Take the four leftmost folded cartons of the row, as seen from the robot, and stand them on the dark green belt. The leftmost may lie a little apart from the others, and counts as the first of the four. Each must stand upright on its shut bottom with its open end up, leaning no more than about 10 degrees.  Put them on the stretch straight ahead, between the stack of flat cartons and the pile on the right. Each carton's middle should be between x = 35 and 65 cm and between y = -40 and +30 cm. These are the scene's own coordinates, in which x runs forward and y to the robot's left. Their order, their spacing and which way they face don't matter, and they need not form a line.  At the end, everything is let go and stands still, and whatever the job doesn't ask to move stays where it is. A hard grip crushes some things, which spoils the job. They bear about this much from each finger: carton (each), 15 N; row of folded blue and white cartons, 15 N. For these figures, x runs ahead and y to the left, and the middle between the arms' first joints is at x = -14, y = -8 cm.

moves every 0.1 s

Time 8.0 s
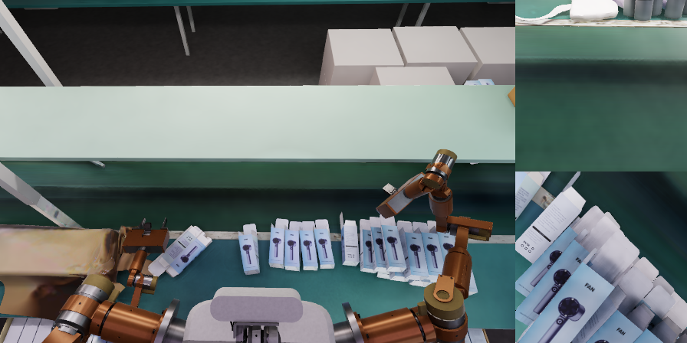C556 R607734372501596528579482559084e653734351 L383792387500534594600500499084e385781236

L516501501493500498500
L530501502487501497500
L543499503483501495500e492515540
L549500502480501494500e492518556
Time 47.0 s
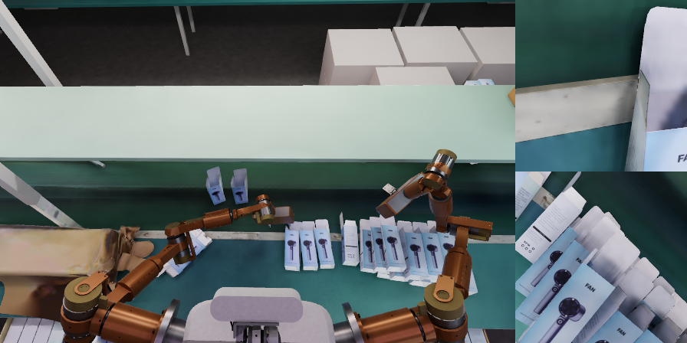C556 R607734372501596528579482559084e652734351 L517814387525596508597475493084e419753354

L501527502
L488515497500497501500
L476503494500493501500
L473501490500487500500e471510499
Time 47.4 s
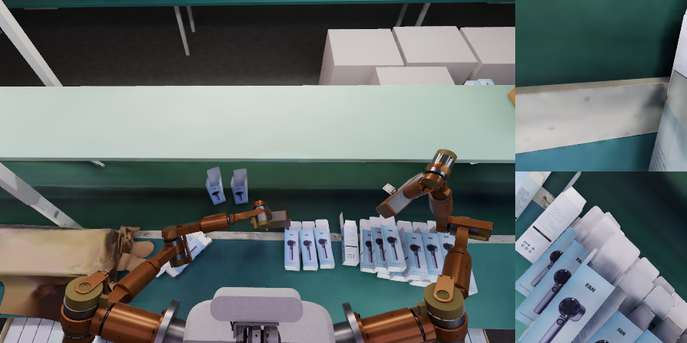C556 R607734372501596528579482559084e652734351 L512819386524596510597475501084e415757352

L471501488500482500500e470512496
L476491489500486500500
L482484491500491500500
L496475489497496499500
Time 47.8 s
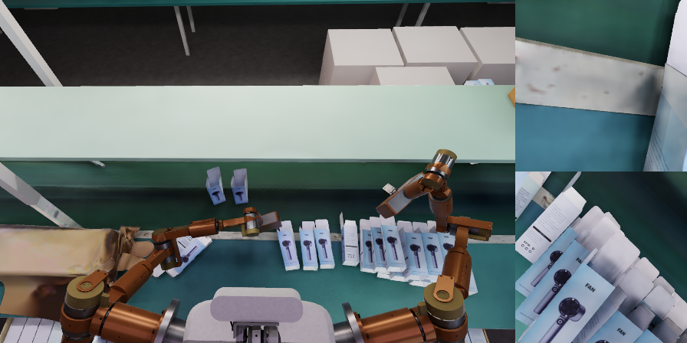C556 R607734372501596528579482559084e652734351 L502815381522597513595476520084e407759351

L509468486494501498500
L523473477490503497500
L533480469486504497500
L536482467485504496500e527484507
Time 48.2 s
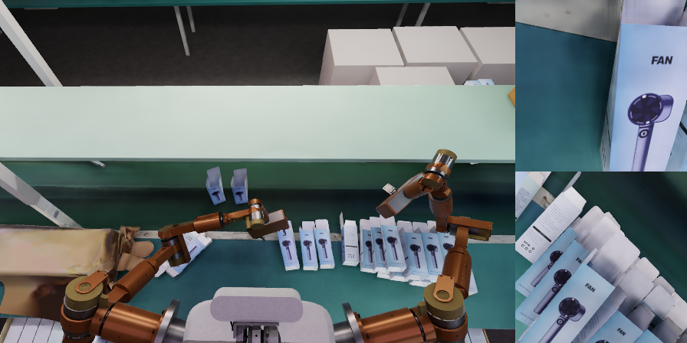C556 R607734372501596528579482559084e652734351 L512804370526596495595476520084e414756353

L537482467486504496500e525483508
L521489482492503498500
L505497496
hold
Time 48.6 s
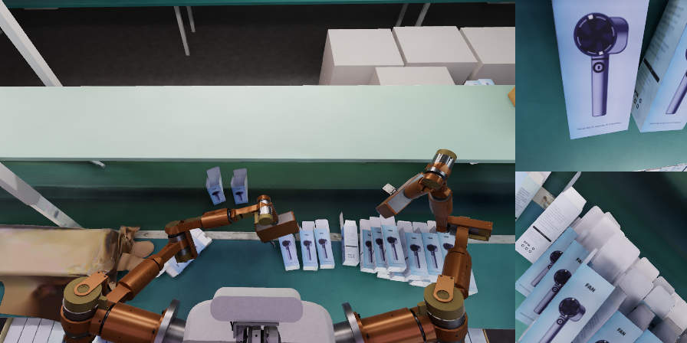C556 R607734372501596528579482559084e652734351 L520800363528595484595475520084e420752355

hold
hold
L504514498500502500495
L508528496500504500495
L508533495500503500495
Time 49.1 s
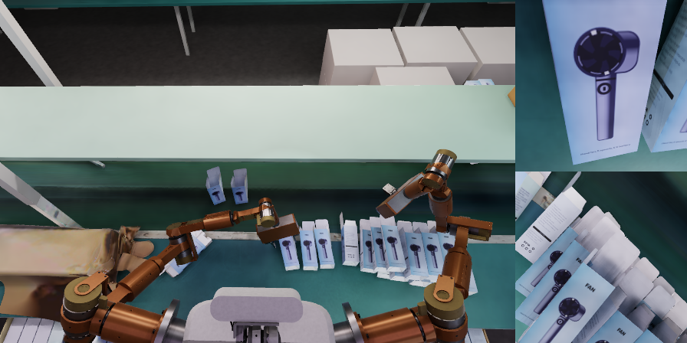C556 R607734372501596528579482559084e652734351 L521808363527595484595475517080e421753353

L510533494500503500495e505501497
L509530495500502500495e505498500
L507526496500500500495
L504514497500500500495
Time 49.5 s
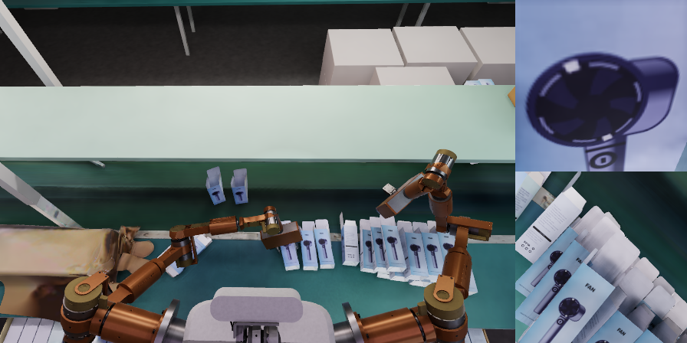C556 R607734372501596528579482559084e652734351 L525819361527595484596475515074e423754351

L501503498500500500495
L500500500500500500495
L500500500500500500495
L500500500500500500495
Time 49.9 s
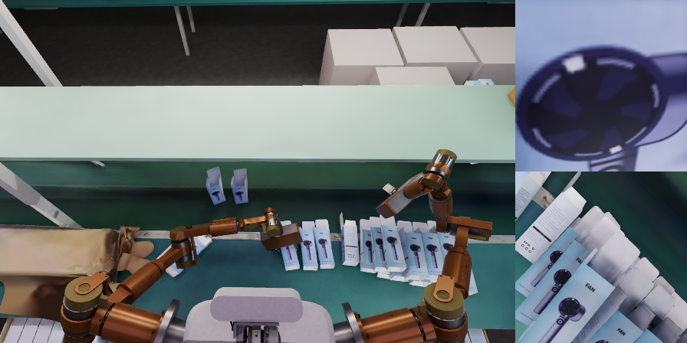C556 R607734372501596528579482559084e652734351 L525820360528595483596475515067e424755351

L500500500500500500495
L500500500500500500495
L500500500500500500495
L500500500500500500495
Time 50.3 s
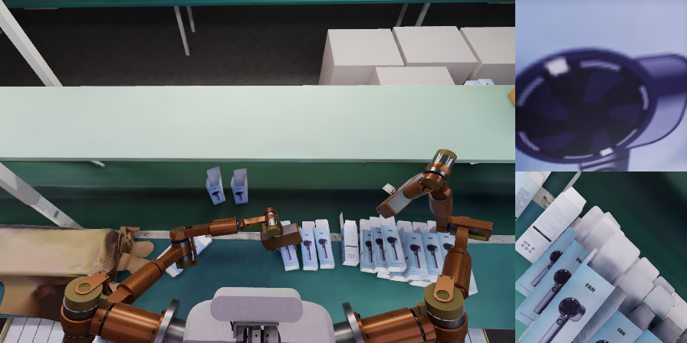C556 R607734372501596528579482559084e652734351 L525820360528595483596475515060e424755351

L500500500500500500495
L500500500500500500495
hold
hold
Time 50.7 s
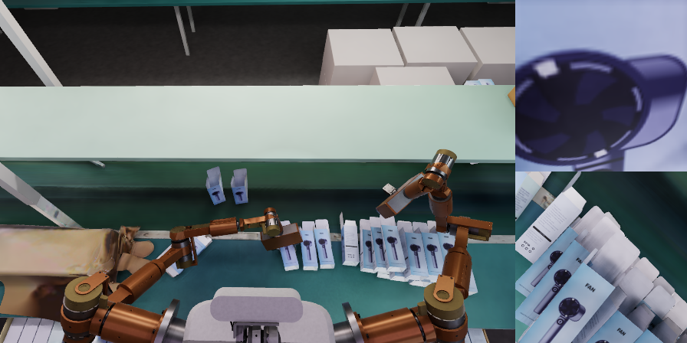C556 R607734372501596528579482559084e652734351 L525820360528595483596475515058e423754351

hold
L498487500
L495475499
L494469499
L493467500e491483517
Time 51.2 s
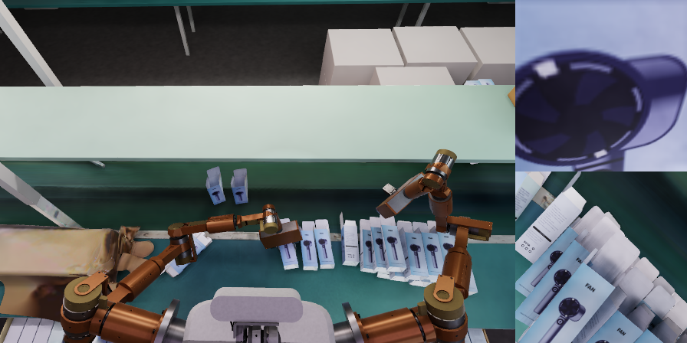C556 R607734372501596528579482559084e652734351 L524810359528595483596475514058e422752353

L496481500e494487513
L499496502
hold
hold
